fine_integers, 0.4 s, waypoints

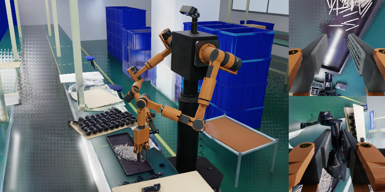R 351 214 121, -8 88 -48, 22 48 85, 16. L 479 357 38, -1 -1 -100, -92 -40 1, 32. Camera 940 1679 915, -32 -88 -34, -94 34 0
35053,21375,12069,-2320,-25461,-14955,1641,47928,35708,3758,26198,-17156,-87,3229

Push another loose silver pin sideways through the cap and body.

35062,21204,11818,-2278,-25499,-14939,0,48126,36104,2677,26353,-17125,-42,3399
